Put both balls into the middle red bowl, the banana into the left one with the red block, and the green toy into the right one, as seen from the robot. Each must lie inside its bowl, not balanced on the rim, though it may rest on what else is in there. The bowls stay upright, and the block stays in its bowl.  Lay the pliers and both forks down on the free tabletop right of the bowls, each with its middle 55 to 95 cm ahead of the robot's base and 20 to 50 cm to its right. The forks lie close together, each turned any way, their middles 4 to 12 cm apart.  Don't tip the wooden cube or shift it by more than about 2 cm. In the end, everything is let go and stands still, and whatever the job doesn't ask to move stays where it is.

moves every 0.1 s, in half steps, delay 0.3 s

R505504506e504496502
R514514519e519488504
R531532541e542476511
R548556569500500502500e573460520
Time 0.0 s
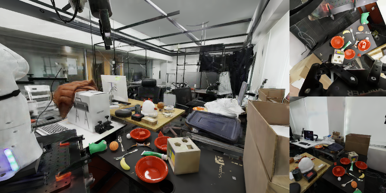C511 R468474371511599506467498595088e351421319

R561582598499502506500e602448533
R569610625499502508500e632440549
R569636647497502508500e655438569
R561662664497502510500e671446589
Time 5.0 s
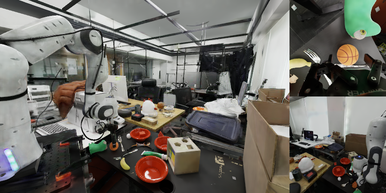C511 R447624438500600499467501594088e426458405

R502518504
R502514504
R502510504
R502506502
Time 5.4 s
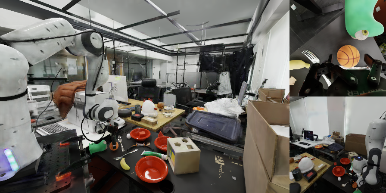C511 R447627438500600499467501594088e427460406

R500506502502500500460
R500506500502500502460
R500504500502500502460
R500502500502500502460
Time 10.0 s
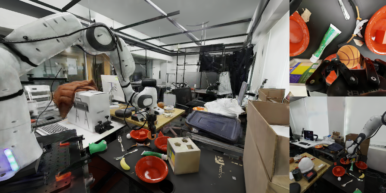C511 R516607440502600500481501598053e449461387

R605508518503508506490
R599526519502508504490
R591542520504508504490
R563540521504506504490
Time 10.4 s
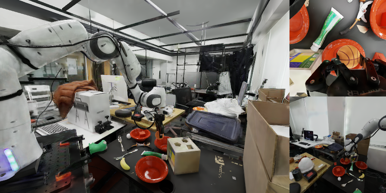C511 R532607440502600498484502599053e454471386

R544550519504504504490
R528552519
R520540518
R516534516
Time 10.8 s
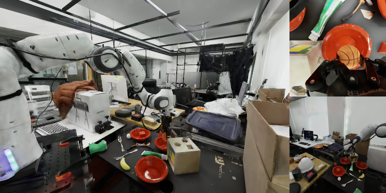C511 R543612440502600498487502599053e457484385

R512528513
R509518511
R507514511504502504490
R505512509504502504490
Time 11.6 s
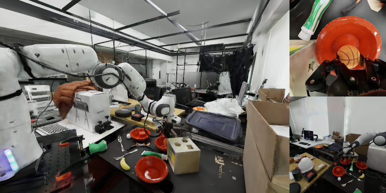C511 R546623441502600498487502599052e457500384

R503510510e495538494
R503506508
R503500508
R503494508
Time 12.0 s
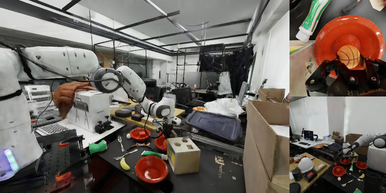C511 R546625442501600498487502599052e456504384

R503490508
R501490508504502504524
R501492506504502504524
R498496504502500502524
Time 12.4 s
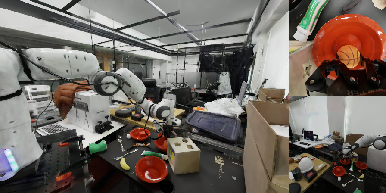C511 R546627442502600498487502599052e456507384

R498498502502500502517
R498500500500500500508
hold
hold
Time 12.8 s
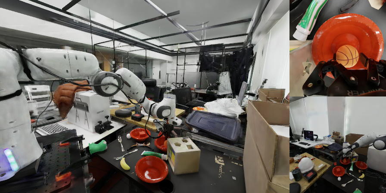C511 R547626443500600500488500599072e456508383

hold
hold
hold
hold
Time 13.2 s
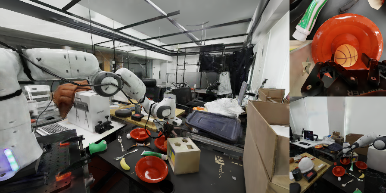C511 R546626443500600500488500599076e456508383

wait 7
R502480502
R500460500
R498432498
R494408497
R481394492
R467390490496498504500
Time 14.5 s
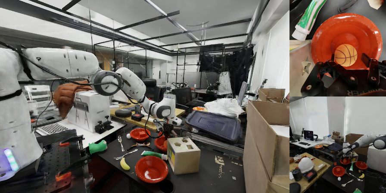C511 R547625443501600501488499599076e456505384

R442402484496496504500
R422414483496494504500
R401436481496490502500
R389452478496490502500
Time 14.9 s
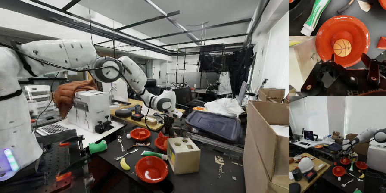C511 R548614444502600501487499599076e458493385

R381466477496488502500
R380476475498486502500
R383480477498486502500
R385482479498486500500
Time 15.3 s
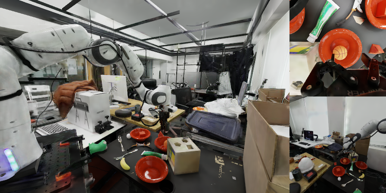C511 R536604444501600501484499599076e455473386

R387482481498486500500
R389480482498486500500
R390480484498486500504
R394478486500486498500
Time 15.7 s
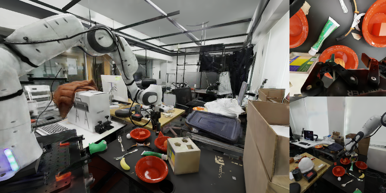C511 R523603442500600501480499598076e451463386

R396478488500486498500
R396480488500488498500
R396480490500488498500
R396480492500488498500
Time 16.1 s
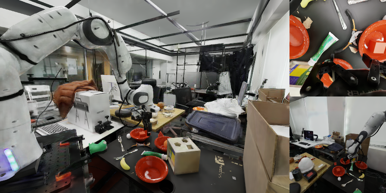C511 R505603441499600500472500596080e446454387

R399480493500490498500
R399482493500490498500
R401482495500490498500
R401484495500490498500
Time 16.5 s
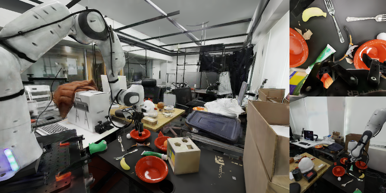C511 R490603439500600500466500594080e441448388

R403486495500490498500
R405488497500490498500
R407488496500492498505
R407490496500492498505
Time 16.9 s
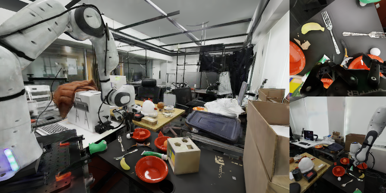C511 R475603438499600500460500592080e436444389

R409492496500490496500
R411492496500490496500
R411494498500490496500
R411496498500490498500
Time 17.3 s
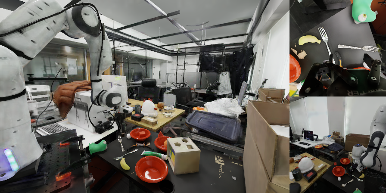C511 R460604437499600500455499590085e430441392

R411498500500490498500
R417498499502492498500
R442496503502494496500
R450496504502494496500
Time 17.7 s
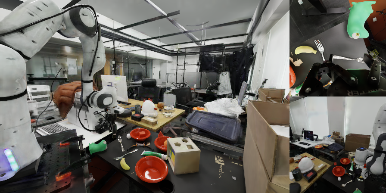C511 R445605436499600500450500587085e424440395

R458496505
R462496506502496498500
R465496508
R479496510
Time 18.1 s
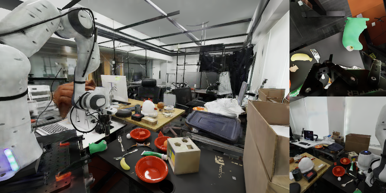C511 R434606435499600500446500584085e418440398

R483496510
R487496512500500498500
R485498512
R483498512
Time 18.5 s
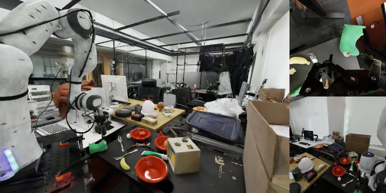C511 R429607434499600500445500583085e415440400

R481500512502500498500
R481500510
R489500511
R495500511
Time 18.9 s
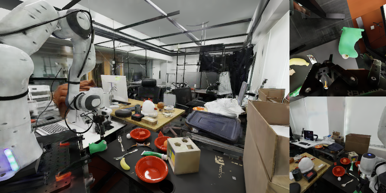C511 R426607434499600499444500583085e413440400

R501500512
R504498514
R504498514
R502498514
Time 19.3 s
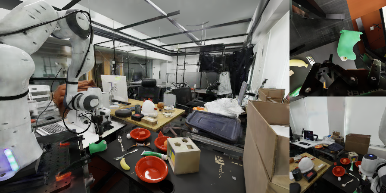C511 R424607434500600500443500582085e412440401

R502500514
R501500512
R501500510
R503500506
hold
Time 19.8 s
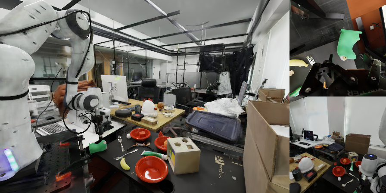C511 R424607434500600500444500583085e411440401

hold
hold
hold
hold
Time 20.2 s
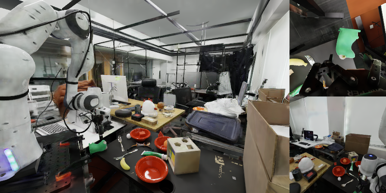C511 R424607436501600501444500583085e411440401

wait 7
R498524498500508500500
R496544496500520500500
R494568497500524500500
R492578501502524500500
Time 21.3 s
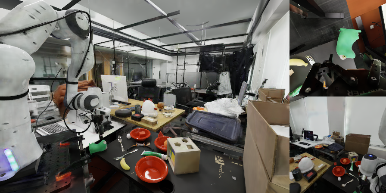C511 R424607435500600500444500583085e411441402

R491570507504518500500
R493564509504512500500
R493554511504508500500
R495544513504506500500
